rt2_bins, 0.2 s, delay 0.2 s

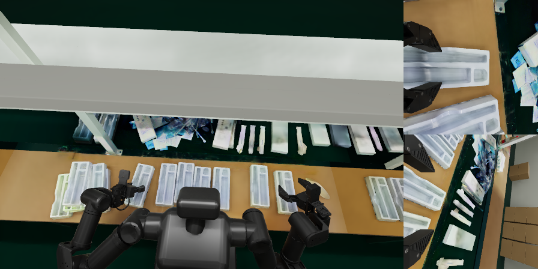R 266 -449 254, 76 31 -58, 36 -93 -2, 108. L 254 365 62, 42 -6 -91, -14 -99 0, 63. Camera -95 -16 1345, 49 1 -87, 5 -100 1

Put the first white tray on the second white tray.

0 128 128 128 128 128 128 0 128 127 125 132 153 129 193
